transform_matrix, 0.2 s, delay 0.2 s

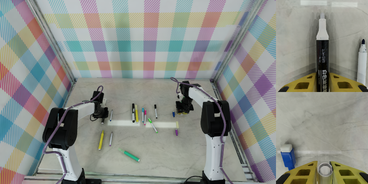R 430 -256 26, 0 3 -100, 0 -100 -3, 13. L 412 264 18, 34 -2 -94, 1 -100 2, 14. Camera -80 4 868, 63 3 -77, 3 -100 -2
right matrix: 1.000 0.000 -0.003 0.430 0.000 -0.999 0.032 -0.256 -0.003 -0.032 -0.999 0.026; gripper: 0.013
left matrix: 0.940 0.015 0.341 0.412 0.022 -1.000 -0.018 0.264 0.341 0.025 -0.940 0.018; gripper: 0.014

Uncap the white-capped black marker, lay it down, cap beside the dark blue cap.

right matrix: 1.000 0.008 -0.030 0.423 0.008 -1.000 0.006 -0.263 -0.030 -0.007 -1.000 0.014; gripper: 0.000
left matrix: 0.947 0.006 0.322 0.407 0.005 -1.000 0.004 0.266 0.322 -0.002 -0.947 0.010; gripper: 0.000
